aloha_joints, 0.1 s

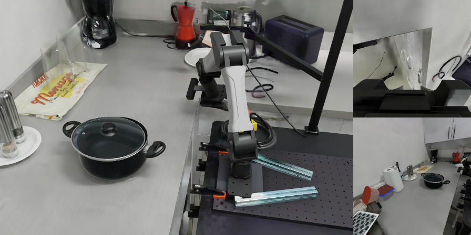R joints -69 127 77 -21 24 -62, 59 -443 43, -27 -43 -86, -12 -87 48, 50. Camera 57 845 884, 14 -80 -58, -99 -17 0
[-1.201, 2.210, 1.344, -0.360, 0.423, -1.084, 0.68]

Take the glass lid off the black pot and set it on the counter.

[-0.994, 2.091, 1.377, -0.459, 0.311, -0.852, 0.68]
